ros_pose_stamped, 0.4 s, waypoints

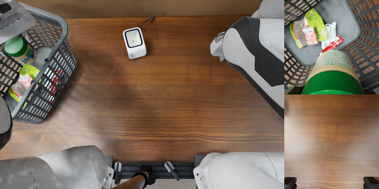R 335 -257 339, 0 2 -100, -2 -100 -2, 78. L 391 449 331, -23 -19 -95, 55 -83 3, 65. Camera 26 26 902, 32 2 -95, 0 -100 -2
right_pose: {position: {x: 0.3354, y: -0.2573, z: 0.3385}, orientation: {x: -1.000, y: 0.008, z: -0.002, w: 0.012}}
right_gripper: {position: 0.0780}
left_pose: {position: {x: 0.3913, y: 0.4487, z: 0.3315}, orientation: {x: 0.947, y: 0.283, z: -0.140, w: 0.058}}
left_gripper: {position: 0.0654}

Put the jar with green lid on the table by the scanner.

left_pose: {position: {x: 0.4040, y: 0.3693, z: 0.3916}, orientation: {x: 0.953, y: 0.257, z: -0.154, w: 0.038}}
left_gripper: {position: 0.0601}
